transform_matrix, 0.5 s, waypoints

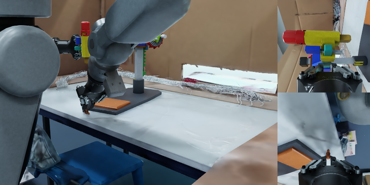R 233 15 12, 20 67 -72, -96 29 0, 11. L 416 139 181, 55 -84 0, 3 2 -100, 20. Camera -270 -672 272, 71 66 -24, 68 -73 1
right matrix: -0.206 -0.958 0.200 0.233 -0.687 0.287 0.668 0.015 -0.697 0.000 -0.717 0.012; gripper: 0.011
left matrix: -0.835 0.031 0.549 0.416 -0.549 0.021 -0.836 0.139 -0.038 -0.999 -0.001 0.181; gripper: 0.020

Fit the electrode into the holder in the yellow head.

right matrix: -0.764 -0.632 0.130 0.259 -0.443 0.661 0.606 0.048 -0.468 0.405 -0.785 0.047; gripper: 0.000
left gripper: 0.000
